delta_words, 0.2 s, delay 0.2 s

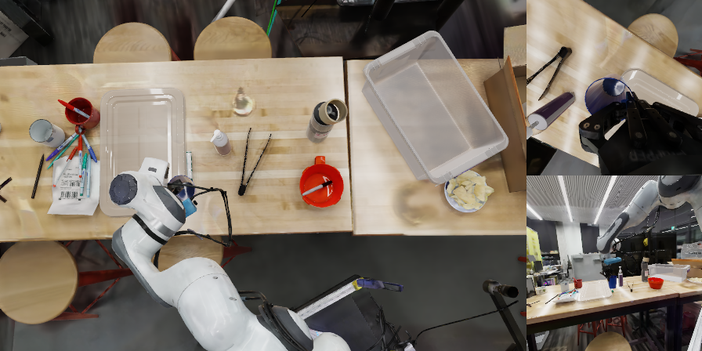R -275 1262 119, 9 99 5, -86 10 -50, 4. Camera 1401, 0 99 14, 100 0 0

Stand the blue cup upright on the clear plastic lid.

R left 72 down 2 away 40 tipright 1 close 4
